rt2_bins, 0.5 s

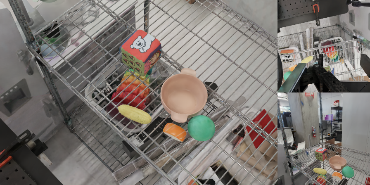R 359 158 445, 7 12 -99, 16 98 13, 67. Camera 338 -246 837, 32 33 -89, 71 -70 0

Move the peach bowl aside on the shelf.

0 167 107 98 127 129 165 162
